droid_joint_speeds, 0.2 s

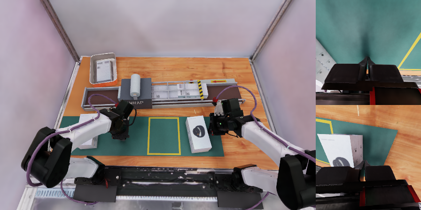R joints 14 71 34 -25 -14 8, 224 -200 42, 36 34 -87, 22 -94 -28, 2. L joints -27 77 36 -38 -7 -26, 182 218 19, 22 2 -98, 1 -100 -2, 3. Camera -111 20 855, 50 4 -86, 5 -100 -2

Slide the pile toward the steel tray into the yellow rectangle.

[0.24, -0.01, 0.06, 0.05, 0.13, 0.24, 0.96, -0.03, 0.01, 0.01, 0.00, -0.01, -0.03, 0.97]
